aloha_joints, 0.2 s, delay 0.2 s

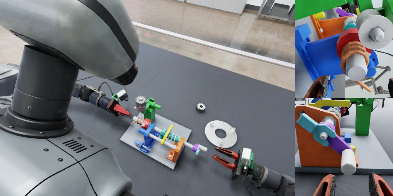R joints -2 126 -113 91 -77 -135, 363 -291 73, 0 100 1, 100 0 0, 25. L joints 2 134 -83 90 -39 -118, 333 83 92, 0 -100 0, -31 0 95, 45. Camera 4 -197 696, 57 33 -76, 50 -87 0
[0.032, 2.335, -1.452, 1.578, -0.685, -2.055, 0.54, -0.034, 2.199, -1.975, 1.591, -1.342, -2.348, 0.29]

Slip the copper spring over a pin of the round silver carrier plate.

[0.037, 2.397, -1.431, 1.564, -0.598, -2.026, 0.54, -0.034, 2.199, -1.975, 1.591, -1.342, -2.348, 0.30]
